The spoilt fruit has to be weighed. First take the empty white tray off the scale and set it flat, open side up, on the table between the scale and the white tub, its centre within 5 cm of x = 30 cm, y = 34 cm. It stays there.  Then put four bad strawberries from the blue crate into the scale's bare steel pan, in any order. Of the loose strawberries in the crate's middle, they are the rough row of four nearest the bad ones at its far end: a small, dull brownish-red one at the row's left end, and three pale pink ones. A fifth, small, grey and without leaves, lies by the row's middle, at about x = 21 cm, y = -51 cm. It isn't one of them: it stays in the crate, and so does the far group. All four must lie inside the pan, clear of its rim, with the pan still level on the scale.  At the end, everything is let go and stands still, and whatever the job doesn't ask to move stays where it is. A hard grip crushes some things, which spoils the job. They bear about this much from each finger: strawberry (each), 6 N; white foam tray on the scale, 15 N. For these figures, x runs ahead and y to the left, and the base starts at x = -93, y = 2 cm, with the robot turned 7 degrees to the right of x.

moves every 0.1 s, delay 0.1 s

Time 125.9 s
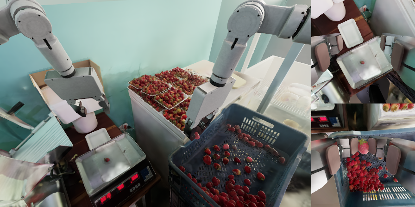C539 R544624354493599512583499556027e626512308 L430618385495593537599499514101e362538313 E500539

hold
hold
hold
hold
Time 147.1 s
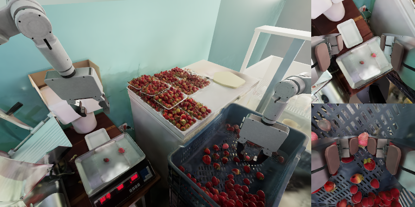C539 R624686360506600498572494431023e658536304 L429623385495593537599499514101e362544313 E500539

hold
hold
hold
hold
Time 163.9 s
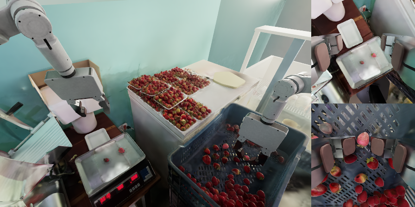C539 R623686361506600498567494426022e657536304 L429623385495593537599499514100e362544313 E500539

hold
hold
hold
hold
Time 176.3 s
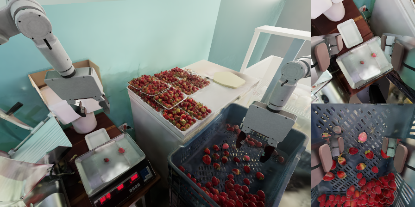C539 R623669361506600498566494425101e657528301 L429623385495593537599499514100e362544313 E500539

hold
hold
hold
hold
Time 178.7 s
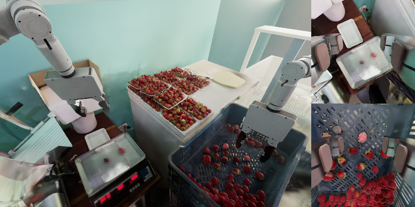C539 R623669361506600498566494425101e657528301 L429623385495593537599499514102e362544313 E500539

hold
hold
hold
hold
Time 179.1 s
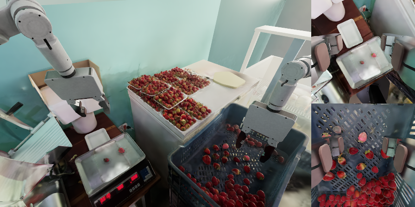C539 R623669361506600498566494425101e657528301 L429623385495593537599499514100e362544313 E500539

hold
hold
hold
hold
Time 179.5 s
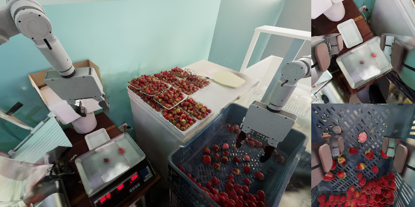C539 R623669361506600498566494425101e657528301 L429623385495593537599499514102e362544313 E500539

hold
hold
hold
hold
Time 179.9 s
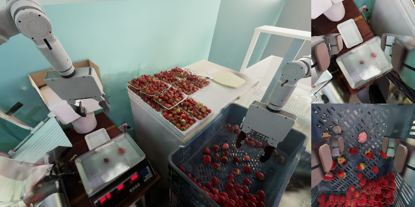C539 R623669361506600498566494425101e657528301 L429623385495593537599499514100e362544313 E500539

hold
hold
hold
hold
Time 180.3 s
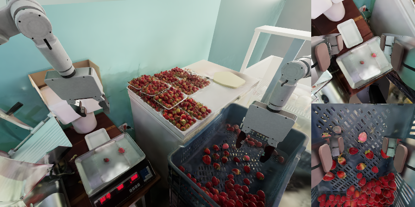C539 R623669361506600498566494425101e657528301 L429623385495593537599500514102e362544313 E500539

hold
hold
hold
hold
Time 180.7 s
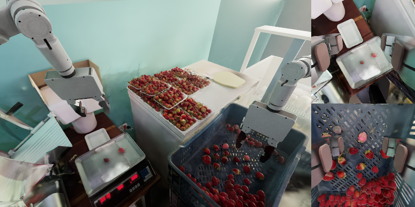C539 R623669361506600498566494425101e657528301 L429623385495593537599499514101e362544313 E500539

hold
hold
hold
hold
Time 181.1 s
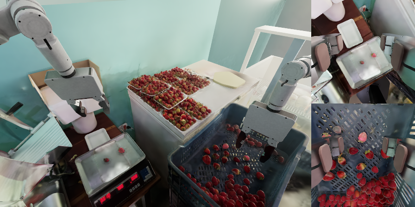C539 R623669361506600498566494425101e657528301 L429623385495593537599500514101e362544313 E500539

hold
R501505502501505499495
R501509504501510499495
R501511503501506500495
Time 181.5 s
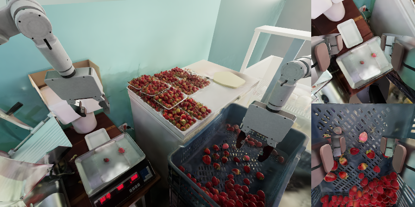C539 R622670362507600498560494421095e656528301 L429623385495593537599500514102e362544313 E500539

R502513500500501500495
R501513499500500500495
R501512499500500500495
R501508499500500500495
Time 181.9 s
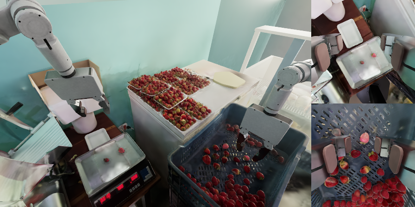C539 R622675362506600498560495420081e656530302 L429623385495593537599500514100e362544313 E500539

R501508500500500500495
R501509500500500500509
R501509499500500500495
R500505500500500500506
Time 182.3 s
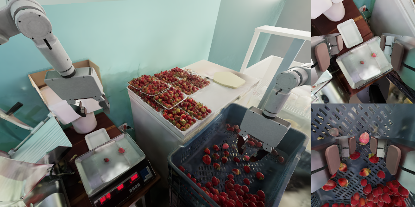C539 R622679362506600499560495420056e656532303 L429623385495593537599500514102e362544313 E500539

R500504500500500500495
R500505500500500500495
R501506500
R501506499
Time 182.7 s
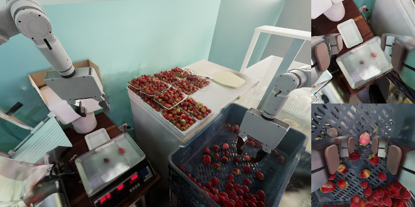C539 R623681362506600498560495420047e656533304 L429623385495593537599500514100e362544313 E500539

R500504499
R500503500
R501504500
R501504500
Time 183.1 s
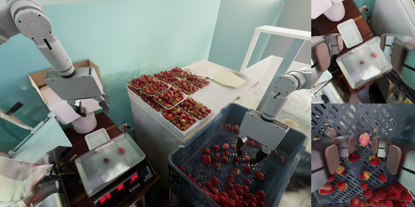C539 R623682362506600498560495420049e656533304 L429623385495593537599500514102e362544313 E500539

R500504500
R500503500
R500502500
R500502500
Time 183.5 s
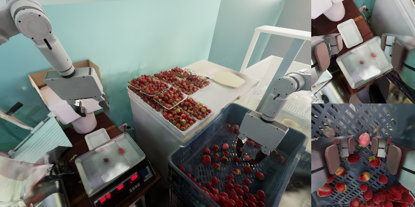C539 R623684362506600498560495420050e656534304 L429623385495593537599500514100e362544313 E500539

R501502500
R501502500
R500503500
R500502500
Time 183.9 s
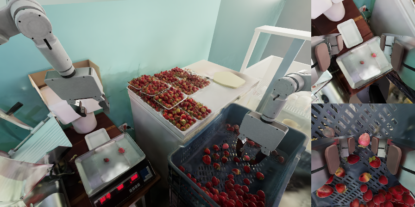C539 R623685362506600498560495420050e656535304 L429623385495593537599500514102e362544313 E500539

R500502500500500500495
R500502500500500500495
R501503500
R500503500
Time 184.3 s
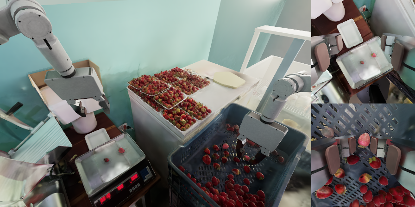C539 R623685362506600498560495420044e656535305 L429623385495593537599500514100e362544313 E500539

R500502500500501500495
R500501500500500500495
R501500500500500500495
R500500500500500500495
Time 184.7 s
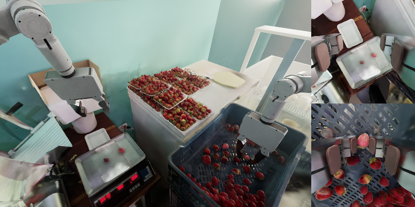C539 R623686362506600498559495420033e656535305 L429623385495593537599500514102e362544313 E500539

R500501500500500500495
R500500500500500500495
hold
R500500500500500500495
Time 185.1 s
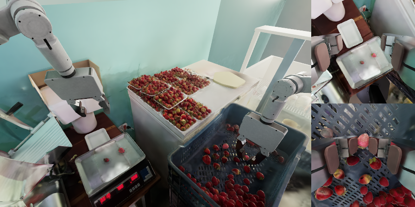C539 R623686362506600498559495420024e656535305 L429623385495593537599500514101e362544313 E500539

hold
hold
hold
hold
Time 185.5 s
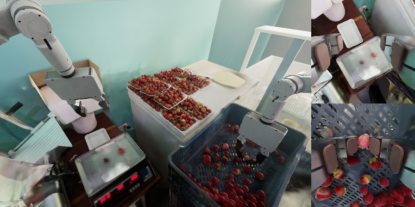C539 R623686362506600498559495420020e656535305 L429623385495593537599500514101e362544313 E500539

hold
hold
hold
hold
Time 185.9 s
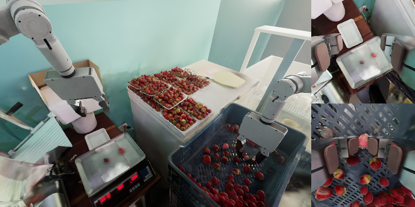C539 R623686362506600498559495420020e656535305 L429623385495593537599500514102e362544313 E500539

hold
hold
hold
hold
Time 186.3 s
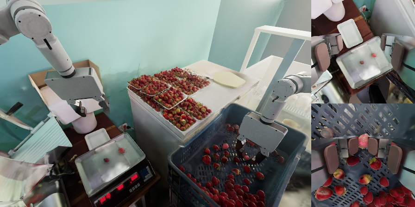C539 R623686362506600498559495420020e656535305 L429623385495593537599500514100e362544313 E500539

hold
hold
hold
hold
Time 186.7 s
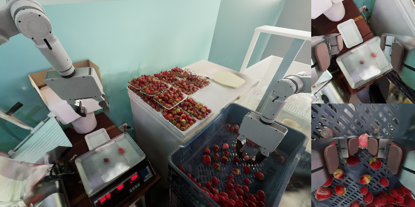C539 R623686362506600498559495420020e656535305 L429623385495593537599500514102e362544313 E500539

hold
hold
hold
hold
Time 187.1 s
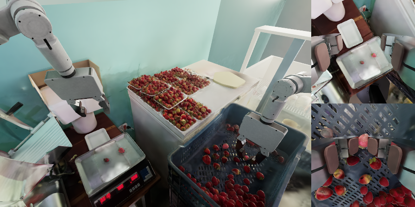C539 R623686362506600498559495420020e656535305 L429623385495593537599500514100e362544313 E500539

hold
hold
hold
hold
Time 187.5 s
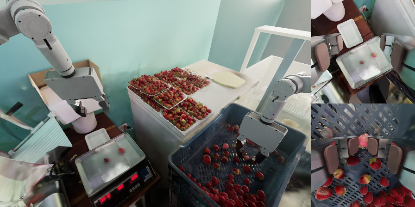C539 R623686362506600498559495420020e656535305 L429623385495593537599500514102e362544313 E500539

hold
hold
hold
hold
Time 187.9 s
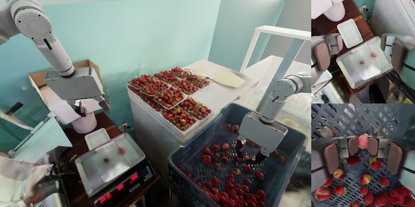C539 R623686362506600498559495420020e656535305 L429623385495593537599500514100e362544313 E500539

hold
hold
hold
hold
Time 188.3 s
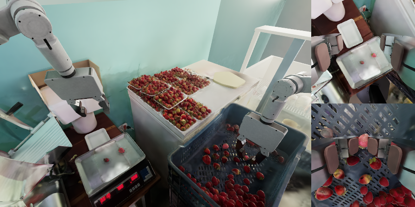C539 R623686362506600498559495420020e656535305 L429623385495593537599500514102e362544313 E500539

hold
hold
hold
hold
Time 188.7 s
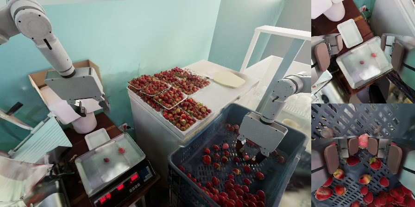C539 R623686362506600498559495420020e656535305 L429623385495593537599500514100e362544313 E500539

hold
hold
hold
R500499500
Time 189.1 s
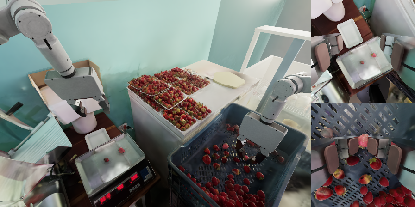C539 R623686362506600498559495420020e656535305 L429623385495593537599500514102e362544313 E500539

hold
hold
hold
hold
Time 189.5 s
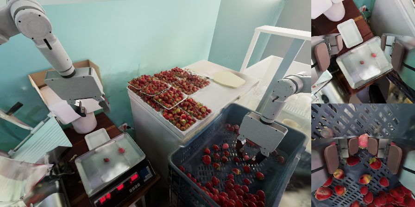C539 R623686362506600498559495420020e656535305 L429623385495593537599500514101e362544313 E500539

hold
hold
hold
hold
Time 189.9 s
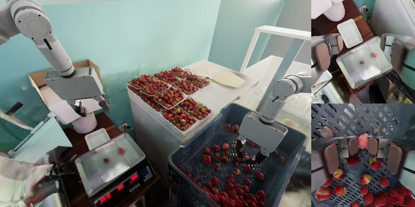C539 R623686362506600498559495420020e656535305 L429623385495593537599500514101e362544313 E500539

hold
hold
hold
hold
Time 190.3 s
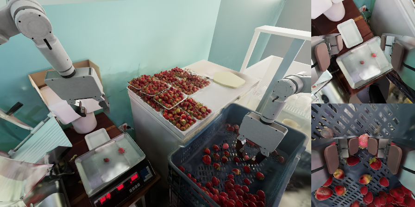C539 R623686362506600498559495420020e656535305 L429623385495593537599500514102e362544313 E500539

hold
hold
hold
hold
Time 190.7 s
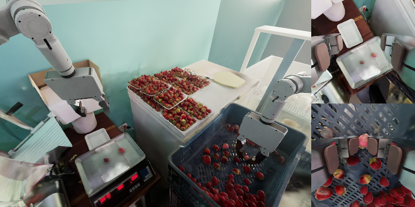C539 R623686362506600498559495420020e656535305 L429623385495593537599500514100e362544313 E500539

hold
hold
hold
hold
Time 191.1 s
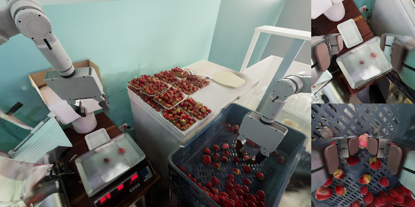C539 R623686362506600498559495420020e656535305 L429623385495593537599500514102e362544313 E500539

hold
hold
hold
hold
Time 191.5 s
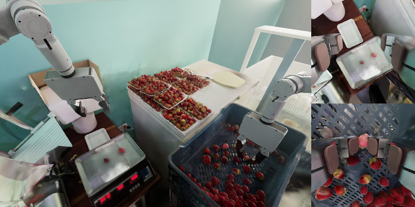C539 R623686362506600498559495420020e656535305 L429623385495593537599500514100e362544313 E500539

hold
hold
hold
hold
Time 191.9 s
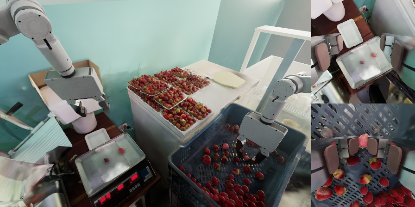C539 R623686362506600498559495420020e656535305 L429623385495593537599500514102e362544313 E500539

hold
hold
hold
R501501500
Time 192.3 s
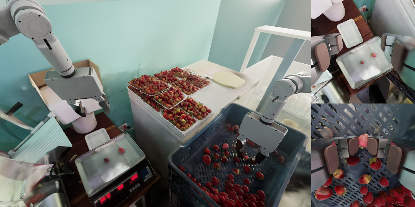C539 R623686362506600498559495420020e656535305 L429623385495593537599500514101e362544313 E500539

hold
hold
hold
hold
